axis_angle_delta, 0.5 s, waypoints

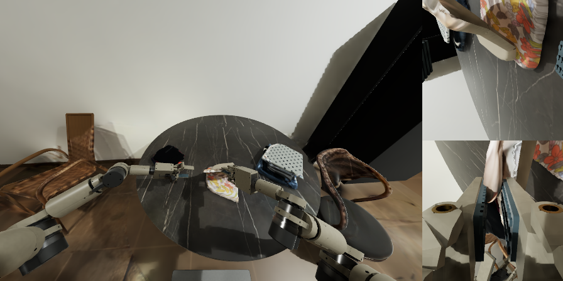R 541 -69 169, 71 50 -50, -57 -1 -82, 9. L 565 109 121, 27 -87 -42, 6 45 -89, 74. Base. Camera 167 -1 650, 79 0 -62, 0 -100 0

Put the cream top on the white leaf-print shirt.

right position: -3.9 0.0 -6.0; rotation: -0.01 1.00 -0.01 17.0; gripper: 0.0
left position: 0.0 0.0 0.0; rotation: -0.14 0.53 -0.84 0.1; gripper: 7.5
